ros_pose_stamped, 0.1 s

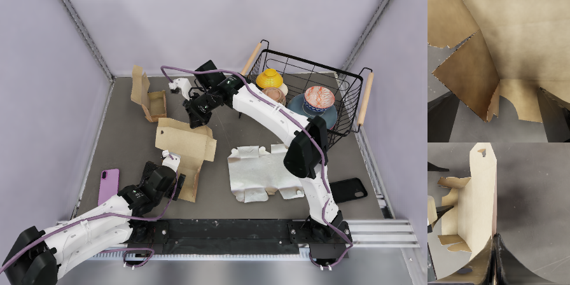R 326 122 196, 1 73 -69, 93 -26 -25, 2. L 179 236 32, 70 -3 -72, -29 -92 -25, 90. Camera -109 19 850, 48 3 -87, 0 -100 -4
right_pose: {position: {x: 0.3255, y: 0.1216, z: 0.1964}, orientation: {x: -0.758, y: -0.518, z: -0.230, w: 0.322}}
right_gripper: {position: 0.0017}
left_pose: {position: {x: 0.1788, y: 0.2363, z: 0.0320}, orientation: {x: -0.907, y: 0.187, z: -0.371, w: 0.062}}
left_gripper: {position: 0.0898}

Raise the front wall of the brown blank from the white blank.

right_pose: {position: {x: 0.3070, y: 0.1266, z: 0.2225}, orientation: {x: -0.761, y: -0.509, z: -0.230, w: 0.330}}
right_gripper: {position: 0.0000}
left_pose: {position: {x: 0.1729, y: 0.2404, z: 0.0273}, orientation: {x: -0.912, y: 0.197, z: -0.354, w: 0.069}}
left_gripper: {position: 0.0907}
